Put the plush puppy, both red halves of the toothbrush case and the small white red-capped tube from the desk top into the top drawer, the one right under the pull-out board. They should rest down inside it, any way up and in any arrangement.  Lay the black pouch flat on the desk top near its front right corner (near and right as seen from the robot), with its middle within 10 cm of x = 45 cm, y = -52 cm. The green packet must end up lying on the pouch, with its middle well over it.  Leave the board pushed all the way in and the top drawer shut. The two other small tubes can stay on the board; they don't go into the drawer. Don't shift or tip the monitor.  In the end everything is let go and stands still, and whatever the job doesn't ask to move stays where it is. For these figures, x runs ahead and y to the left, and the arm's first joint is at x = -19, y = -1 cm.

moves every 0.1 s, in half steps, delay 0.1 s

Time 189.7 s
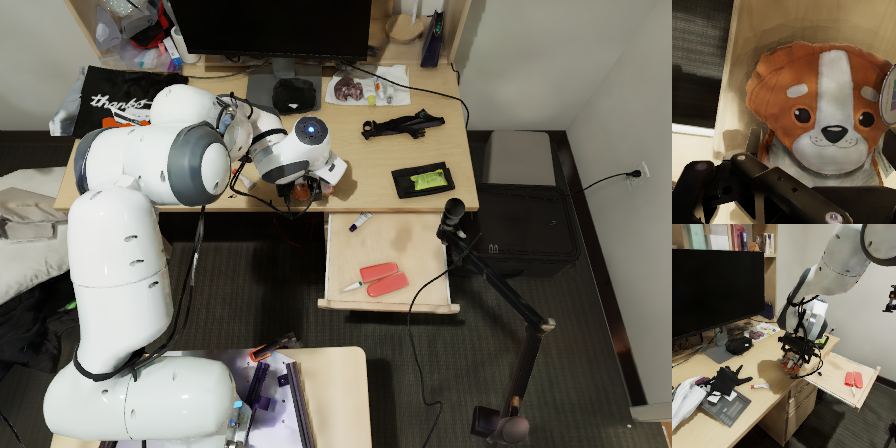C563 R482766419494597525477474594087e437625335

hold
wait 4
R500458487
R503416477
R509406464498500499500
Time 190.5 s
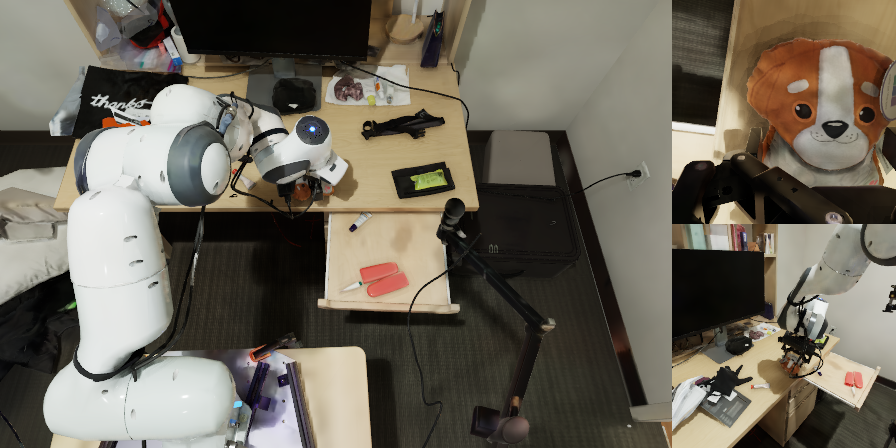C563 R483764419494597525476474594087e437623334

R511412453
R522446431492502497500
R536480417489502494500
R535500421490502493500
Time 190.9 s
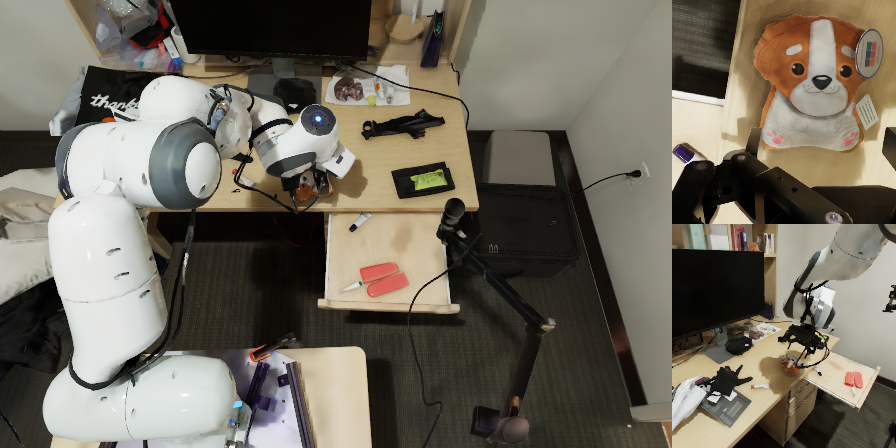C563 R487753415495597526476474594087e436616330

R541510420490502493500
R548512424492502491500
R559512422493500490500
R546506442496500489500
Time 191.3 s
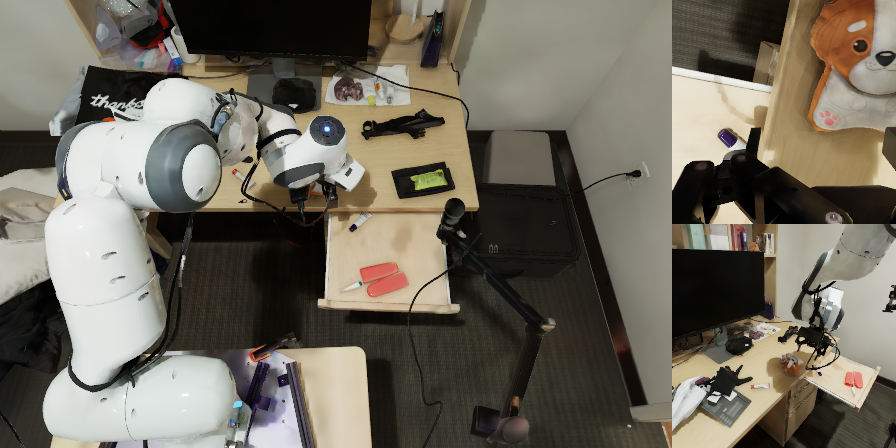C563 R494755405498598521478479595087e437615328

R550508440495498486500
R553508440495498486500
R561512430494500485500
R548510444495500486500
